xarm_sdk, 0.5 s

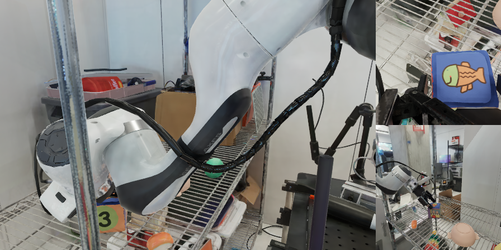R 748 153 79, 36 -61 -71, -85 -53 2, 88. Camera 305 617 469, 41 -85 -31, -90 -44 0
arm.set_servo_cartesian([748.3, 153.3, 79.3, 178.7, -45.0, -57.3])
arm.set_gripper_position(850)

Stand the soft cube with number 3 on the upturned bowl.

arm.set_servo_cartesian([745.5, 157.4, 57.1, 179.7, -44.0, -57.7])
